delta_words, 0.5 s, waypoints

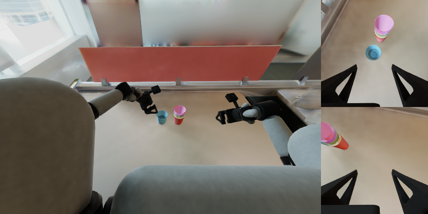R 354 522 433, -14 82 55, 97 0 25, 88. L -46 520 509, 53 82 22, 36 1 -93, 88. Base. Camera 706, 0 72 70, 100 1 0

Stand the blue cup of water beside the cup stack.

R right 0 tipaway 0 open 2 L left 1 up 1 away 1 open 2 B500500500
